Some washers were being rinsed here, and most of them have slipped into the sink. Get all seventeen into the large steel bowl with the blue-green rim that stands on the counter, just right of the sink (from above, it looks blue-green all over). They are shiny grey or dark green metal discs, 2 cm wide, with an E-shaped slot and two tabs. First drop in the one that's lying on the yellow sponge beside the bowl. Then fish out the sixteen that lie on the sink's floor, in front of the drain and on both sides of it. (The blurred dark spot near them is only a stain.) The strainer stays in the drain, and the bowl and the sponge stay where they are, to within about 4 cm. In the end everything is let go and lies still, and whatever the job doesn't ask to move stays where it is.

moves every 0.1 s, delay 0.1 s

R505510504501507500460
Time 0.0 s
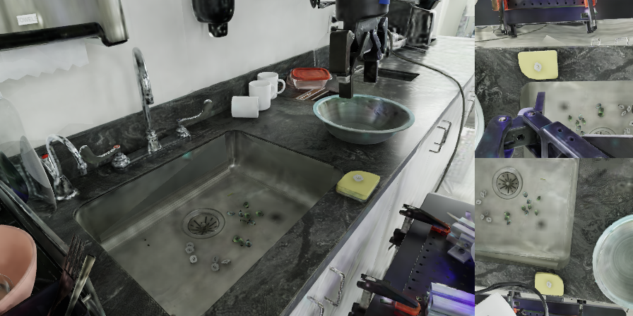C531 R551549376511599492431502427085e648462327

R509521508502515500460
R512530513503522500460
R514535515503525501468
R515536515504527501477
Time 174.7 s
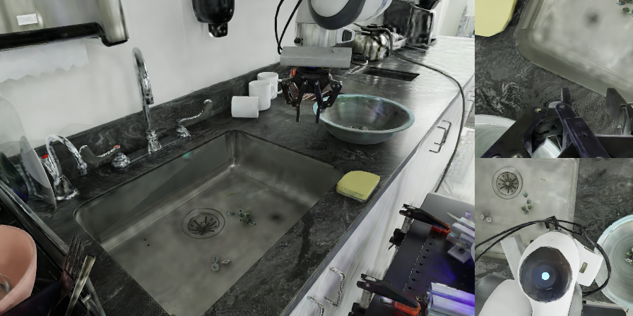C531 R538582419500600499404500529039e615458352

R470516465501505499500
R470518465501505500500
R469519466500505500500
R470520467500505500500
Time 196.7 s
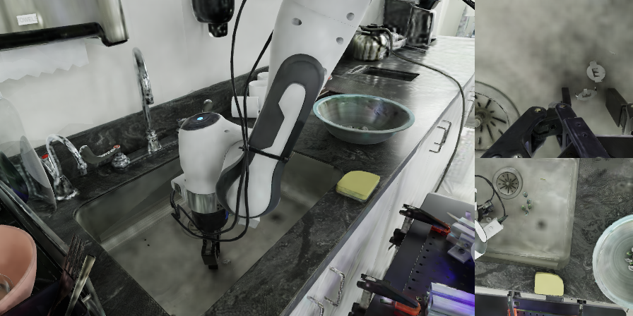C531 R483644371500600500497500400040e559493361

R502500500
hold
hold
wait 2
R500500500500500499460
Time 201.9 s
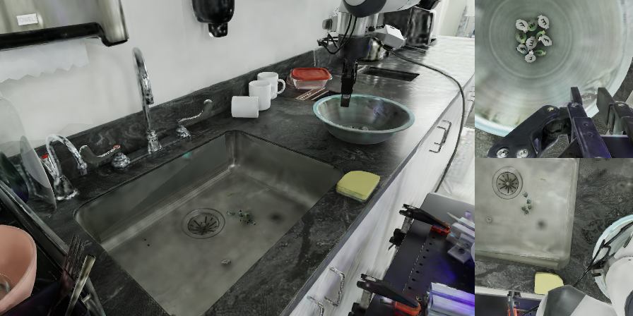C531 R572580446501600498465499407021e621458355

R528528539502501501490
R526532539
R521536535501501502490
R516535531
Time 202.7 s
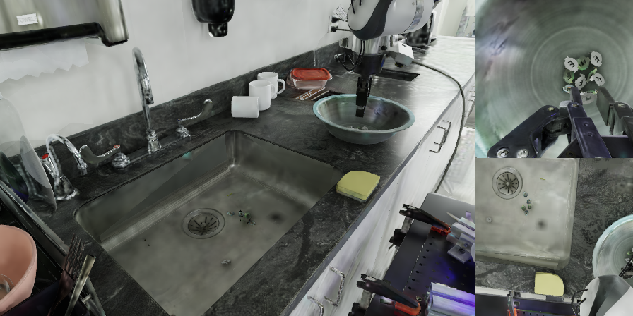C531 R586594457503600498460499408021e615461366

R501517517502499503490
R502516516502499503490
R501515515502499503490
R501514515502499503490
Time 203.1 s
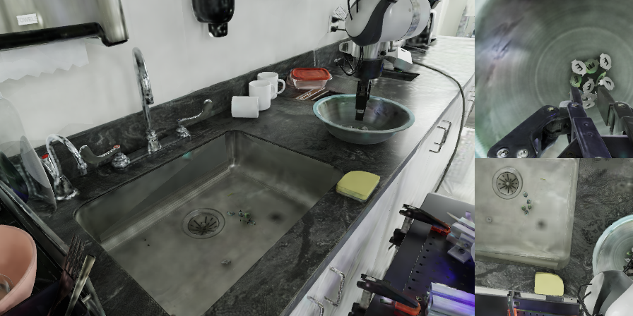C531 R587597459503600498460499409021e613462369

R501514515502500503490
R501514515502500503490
R500512514502499503490
R499510513502499503490
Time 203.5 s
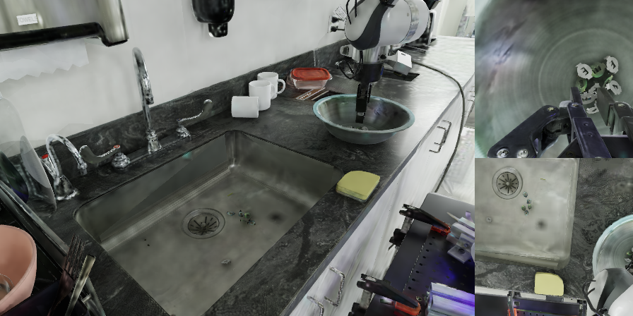C531 R588600460503600498459499409021e612462371

R498507512502499503490
R498506511503499503490
R498505511503498503490
R498505510503498503490
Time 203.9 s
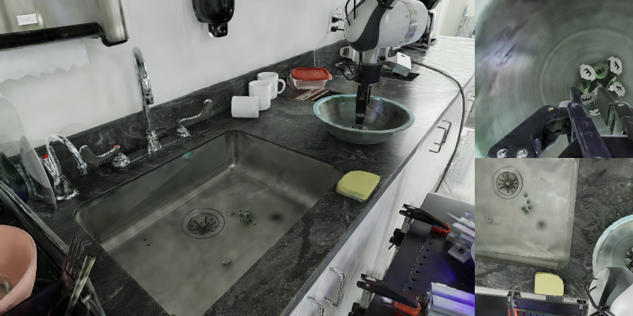C531 R588600461502600498458499409021e611463372

R499505508
R500504505
R499502503
R498501501
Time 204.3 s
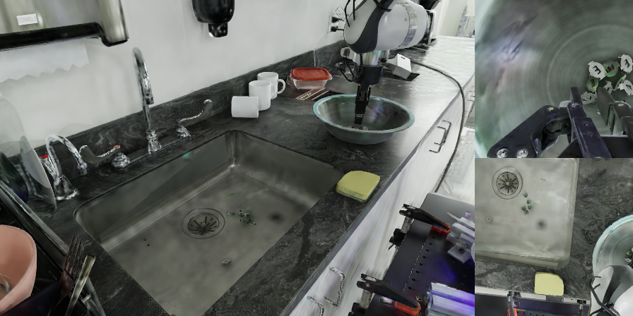C531 R588602463500600500460500409021e611463373

R498499500
R498499499
R498499499
hold
hold
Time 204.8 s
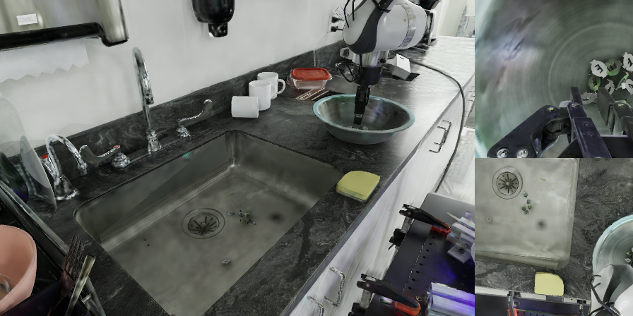C531 R588602463500600500460500408021e610464374

hold
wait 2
R501494499499501500519
R501489499499501500519
R489470489499502500519
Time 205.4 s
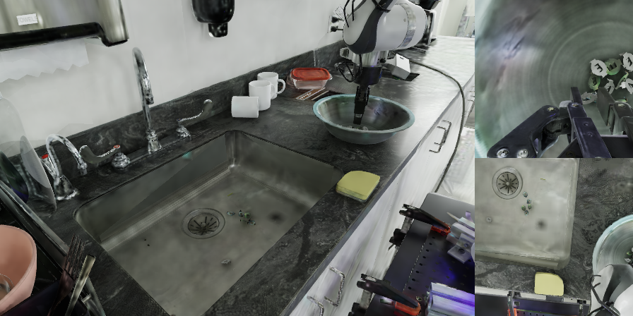C531 R588602463500600500460500408025e611463373

R478452476499503500511
R471447468499504499500
R470448463500504499500
R472459459500504498500
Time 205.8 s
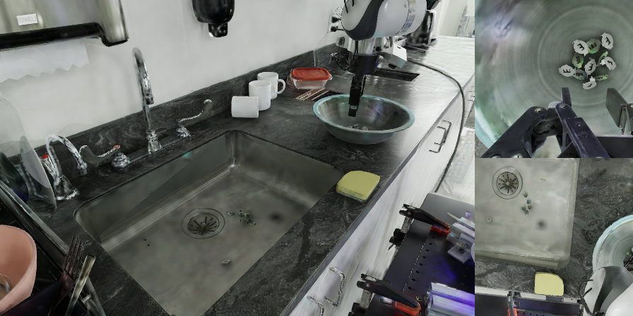C531 R581592460498600500458499409040e614461368

R475470457499505498500
R475479456499505497500
R475484456499505497500
R474488457500505497500
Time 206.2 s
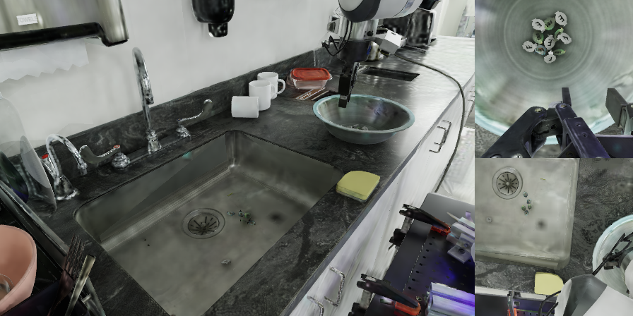C531 R570583451497600500455499411040e618459359

R474491457500505497500
R474494457500505497500
R474496457500505497500
R474499458500505497500
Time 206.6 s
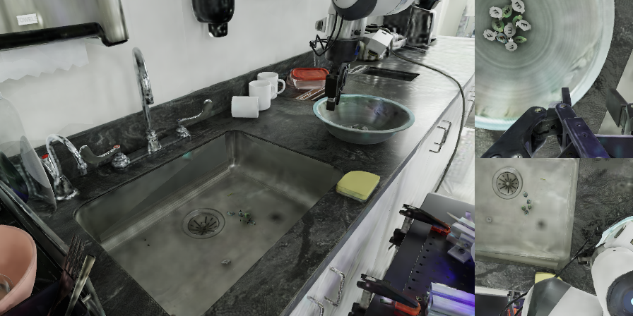C531 R559581440497600500452498413040e619458354

R474501458500505497500
R474504459500505497500
R474506460500505497500
R473508461501506498500
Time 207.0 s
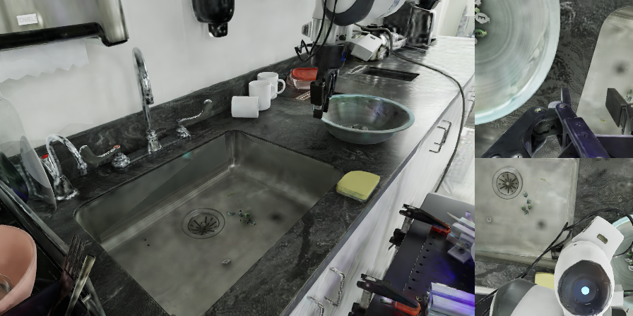C531 R548582428499600499448498414040e618458352

R472510462501506498500
R471512463501506499500
R470515465501506499500
R469518466500506499500
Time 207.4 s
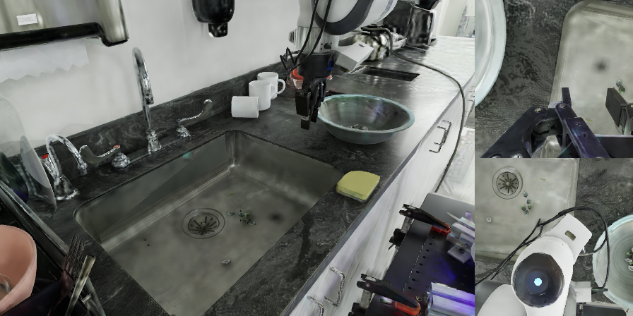C531 R539584417500600500445499416040e616458351

R468521466500506499500
R468522467500506499500
R467523467500506500500
R466523468500506500500
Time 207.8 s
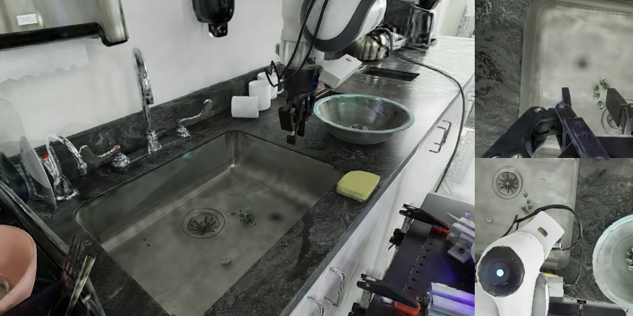C531 R531588408500600500442500418040e612458352

R465523469500506499500
R465524470500506499500
R465526470500506499500
R465527471500506499500
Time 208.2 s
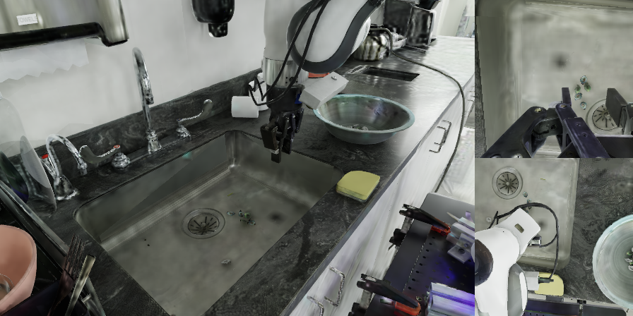C531 R521594398499600500439499421040e606460354

R466529472500506499500
R466530473501506499500
R467530473501505498500
R468532474502505498500
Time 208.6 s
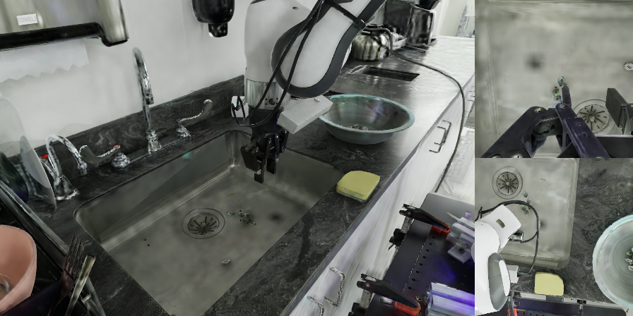C531 R512601389499600498435498424040e598463356

R468532475502505498500
R468534476502505498500
R469536476502505498500
R470538477502504498500
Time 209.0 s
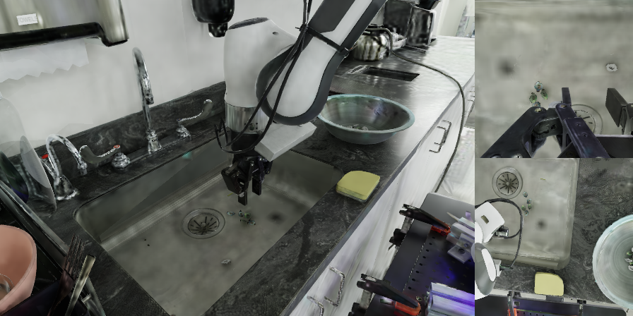C531 R503609380499600498432498427040e588467358

R470539478502504499500
R472541479502504499500
R474543481503505499500
R478547485503505498500
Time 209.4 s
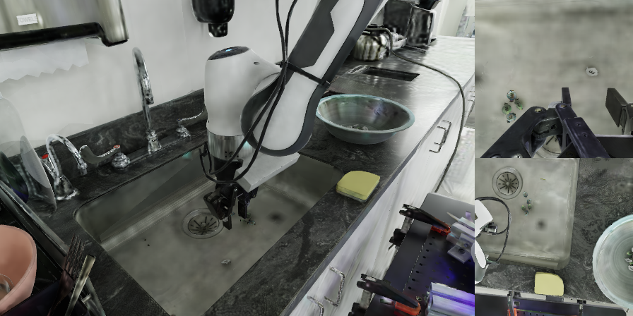C531 R495619372499600497429497430040e578473360

R482548490503504498500
R488539496503503498500
R493535502503502499500
R496530505504501499500
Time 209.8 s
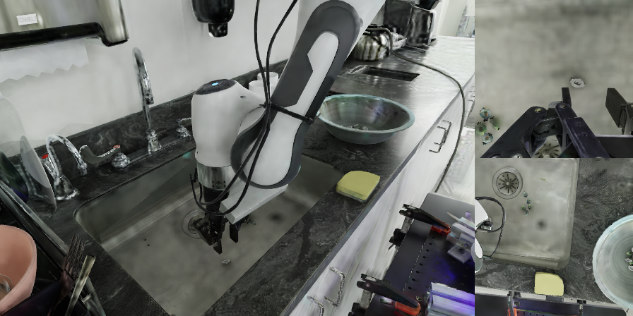C531 R490630367500600496426497432040e569481360

R498527506504501499500
R499524505504500499500
R499521503504500499500
R500518503504500499500
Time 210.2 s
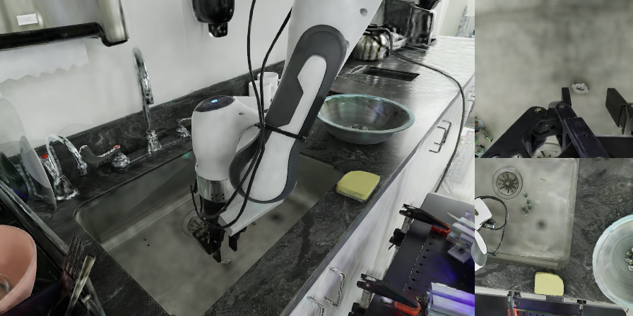C531 R490638368499600497426497433040e565486361

R500516503504500499500
R500512503504500499500
R500512503504500499500
R501512503504500499500
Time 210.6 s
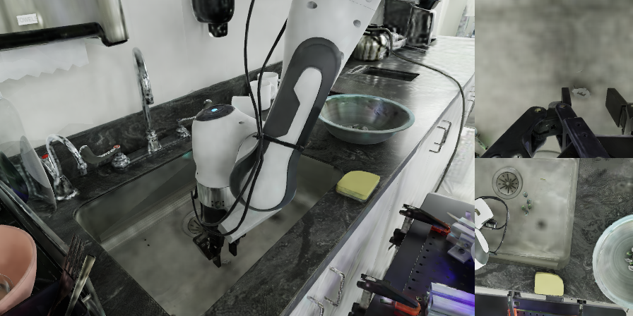C531 R489640368499600497426497433040e563488362

R501512503503499499500
R501511504503499499500
R501508504503499499500
R501506504504499499500
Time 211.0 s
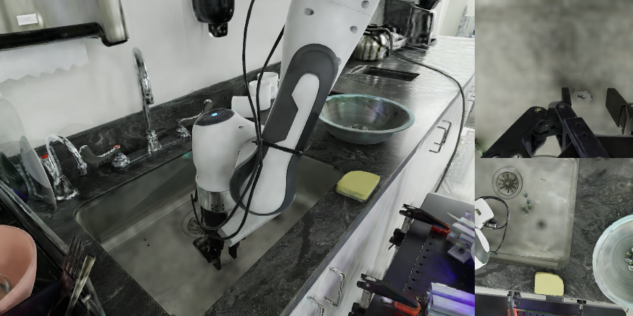C531 R489642368499600497425497433040e562489362

R502505504504499499500
R502504504504499499500
R502504504503500499500
R502504502
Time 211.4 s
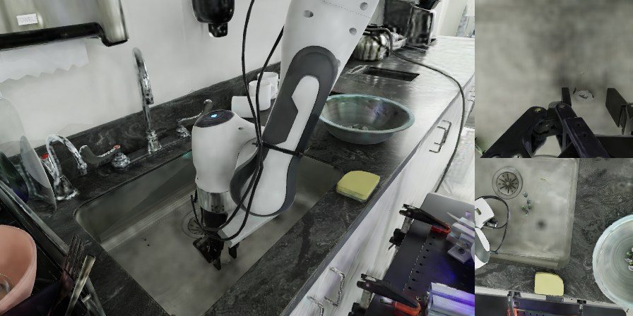C531 R489643369500600498426499433040e562490361

R501503501
hold
hold
hold
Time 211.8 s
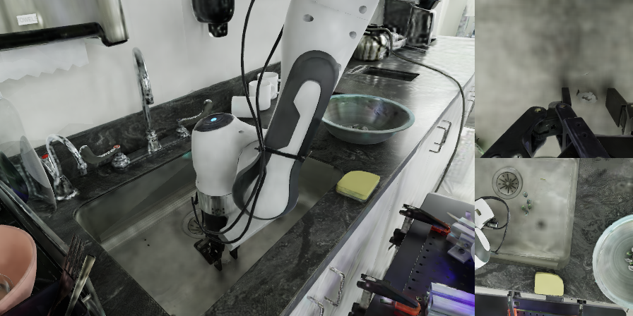C531 R490644369500600500426500433040e561490361

hold
hold
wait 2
R500500500500500500460
R500500500500500500460
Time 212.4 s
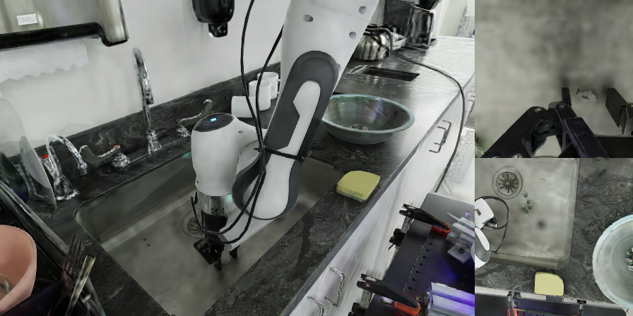C531 R489644369500600500426500433036e561490361

R500500500500500500464
R500500500500500500473
R500500500500500500479
R500500500500500500479
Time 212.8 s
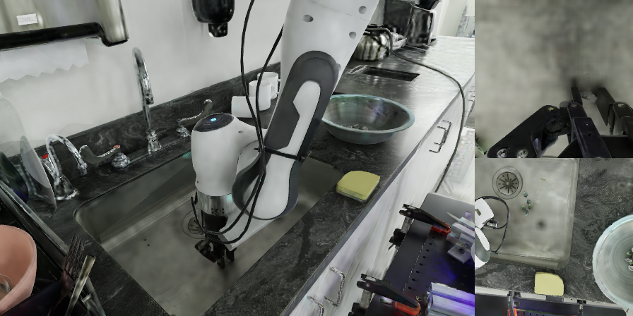C531 R489644369500600500426500433021e561489361

R500500500500500500479
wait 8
R500485500
R500470500
R508448506500498500490
R519429512500497499490
R536421521499495498490
R537438517499495498490
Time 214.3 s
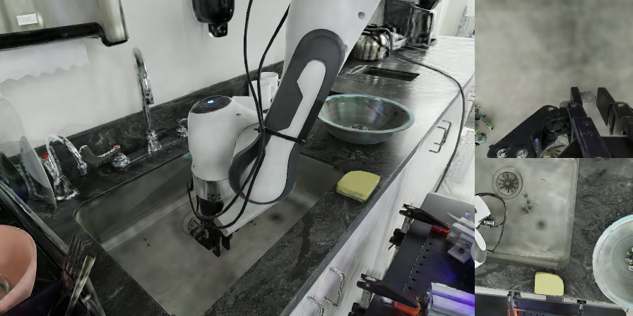C531 R488634372498600501426500433021e566484360

R546442521498495498490
R552446523498494498490
R558445527497493498490
R562442532497493498490
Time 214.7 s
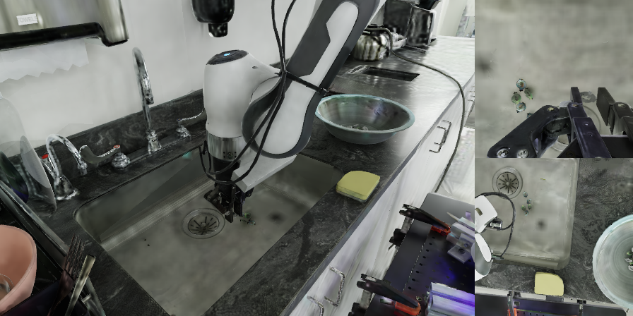C531 R498616383499600502429501430021e581472360

R550455520497495498490
R550455520497495499490
R546462514497494499490
R545465515497493499490
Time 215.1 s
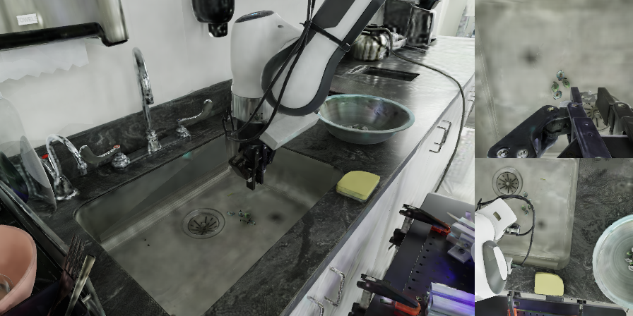C531 R508605392500600502431501428021e593465359

R545467517497493499490
R544468518497493499490
R543470519497493500490
R543470519497493500490
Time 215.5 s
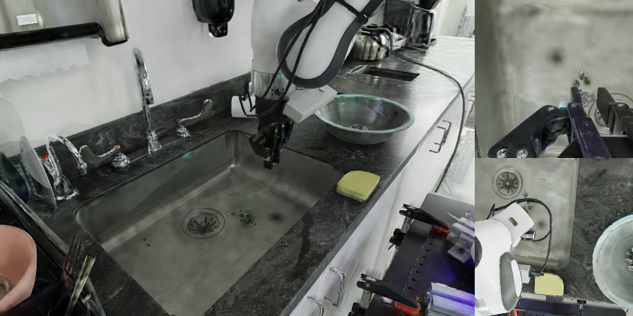C531 R520596401501600502435502424021e603461356

R543472518497493500490
R542473518497493500490
R542474518497493501490
R541475518497493501490
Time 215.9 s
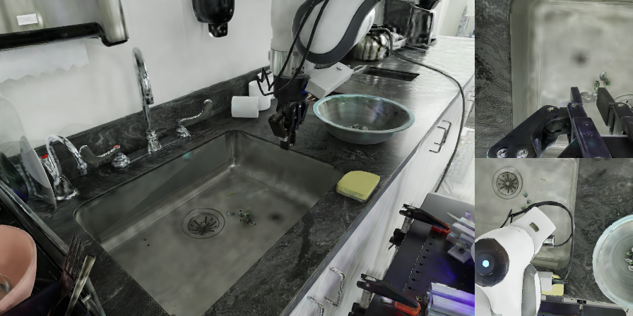C531 R529590409501600503439503421021e610459353

R541477518497492501490
R541478518497492501490
R541479518497492501490
R541481519497492501490
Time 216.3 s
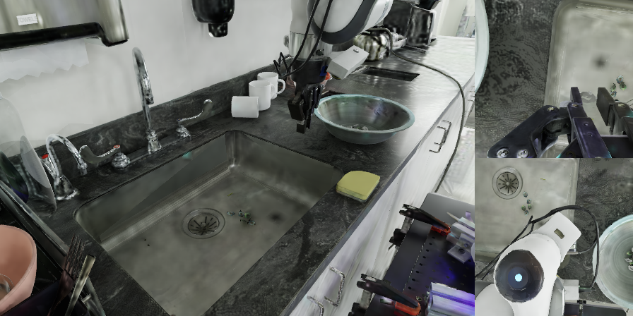C531 R539584418501600502443502418021e616458351

R541483520497492500490
R541484520497492500490
R541487521498492500490
R541488523498492500490
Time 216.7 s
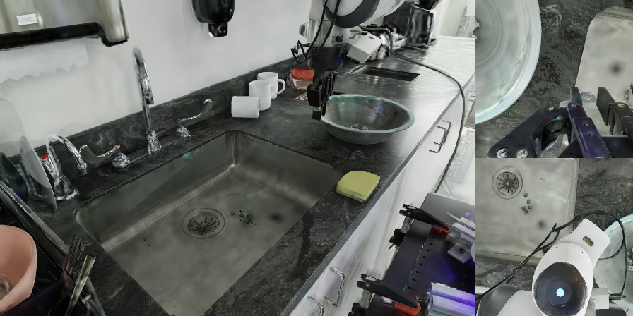C531 R549580427500600501446501416021e621457350

R541491524498492500490
R541493524498492500490
R540498525498491500490
R539501525499491500490
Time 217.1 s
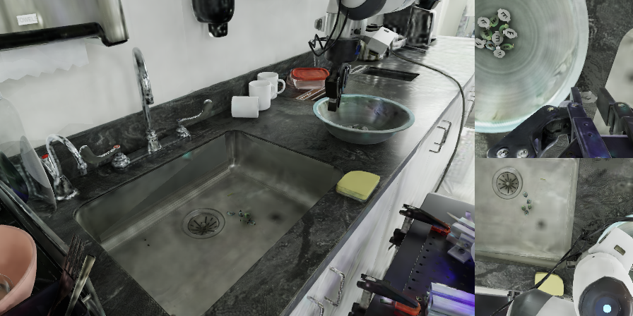C531 R561579436500600501450501413021e623457350

R536508525499491500490
R534515526499491499490
R529524526499491500490
R526532526499491500490
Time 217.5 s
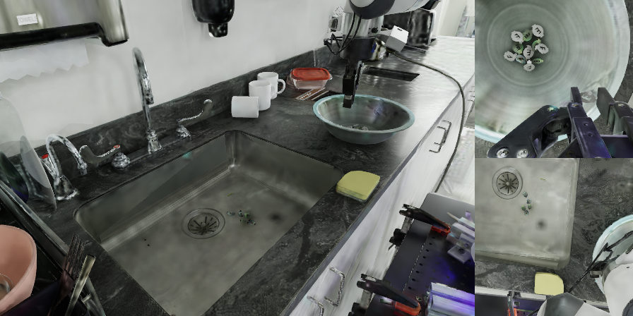C531 R572581443500600500455500411021e623457353

R520536522499492500490
R513536517499493500490
R507532513499494501490
R502522508499495502490
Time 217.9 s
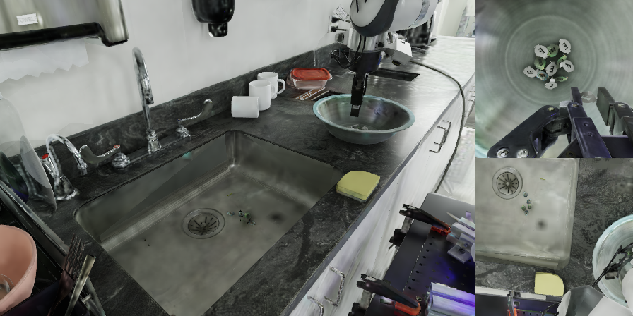C531 R580591449502600501461501408021e619459360

R500518506499496502490
R499514505499496503490
R499513505499497503490
R499513504499497503490
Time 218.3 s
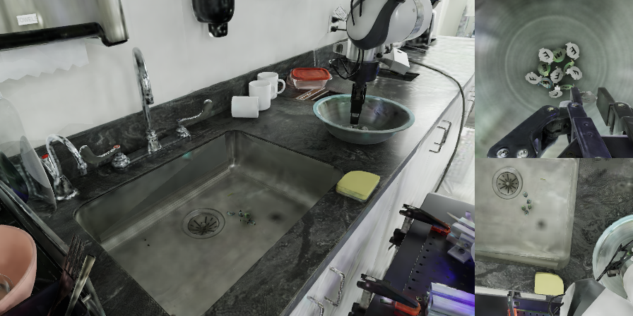C531 R580596450503600500463501407021e615460364

R500512504499497503490
R499511503499497503490
R499511503499497503490
R499511503500497502490
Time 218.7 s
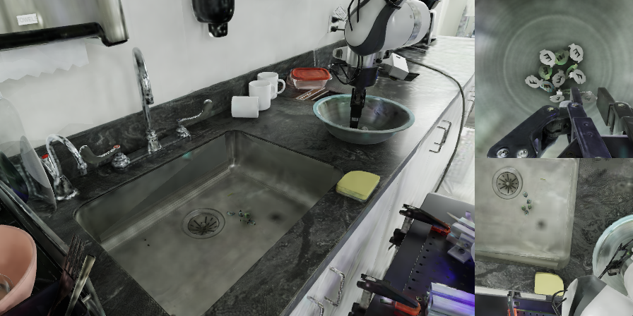C531 R581599451502600500464501407021e614461366

R499508503500498502490
R499505502499498502490
R499502502499498503490
R498501502499498503490
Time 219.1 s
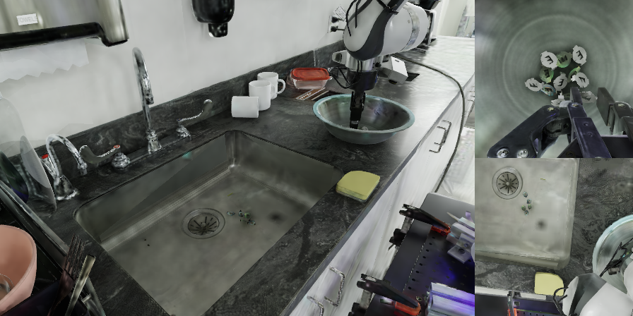C531 R581602451503600500465501406021e612461367

R498500502499498503490
R498500501500498503490
hold
hold
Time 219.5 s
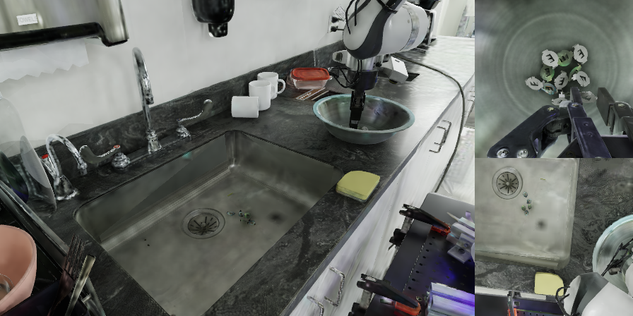C531 R581601452501600500466500406021e612461367

hold
hold
hold
hold
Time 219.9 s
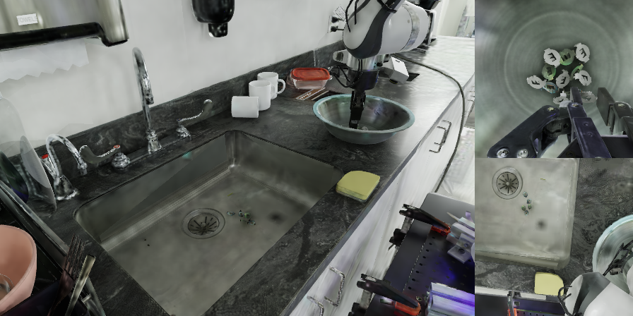C531 R581601452500600500467500406021e612461367

hold
hold
hold
hold
R501495499500501500514
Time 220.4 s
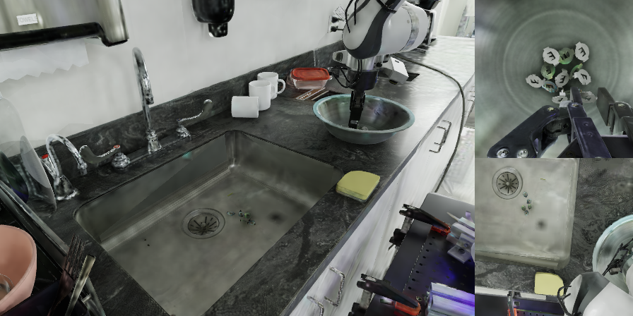C531 R580602452500600500467500406021e612461367

R500490499500501500514
R493467496500499500514
R485444492500497500507
R469431483499496499500
